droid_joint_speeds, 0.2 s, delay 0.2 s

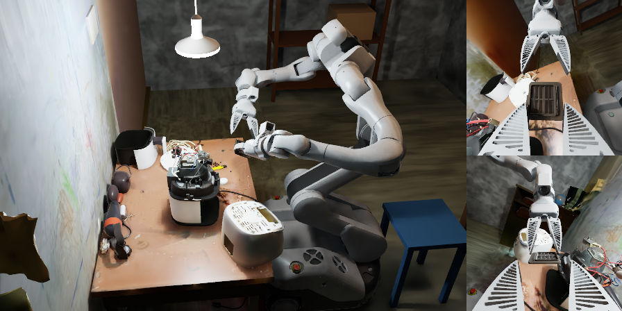R joints -66 -50 -1 -126 19 5 59, 358 1 251, 15 94 -31, 91 -1 42, 93. L joints 93 72 -30 -133 -25 4 -49, 368 94 233, 27 -77 -58, -91 1 -42, 68. Camera 583 1626 1269, -9 -82 -56, -99 11 0

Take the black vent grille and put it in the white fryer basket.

[0.17, 0.09, -0.28, -0.02, -0.16, -0.12, -0.11, 0.21, 0.00, 0.00, 0.00, 0.00, 0.00, 0.00, 0.00, 0.56]
